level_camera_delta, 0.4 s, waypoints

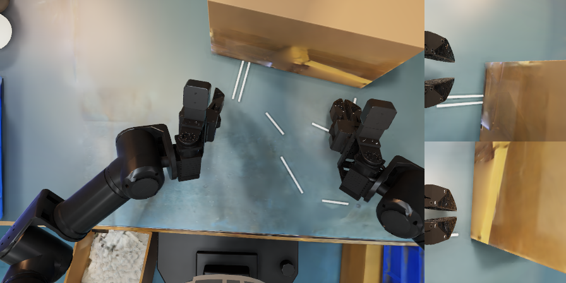R 285 818 140, 14 72 68, 98 0 -19, 8. L -48 798 171, 14 72 68, 98 -1 -19, 24. Camera 871, -5 100 5, 100 5 0

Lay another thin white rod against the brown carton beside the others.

R519506496500502500515 L450493475500497501506
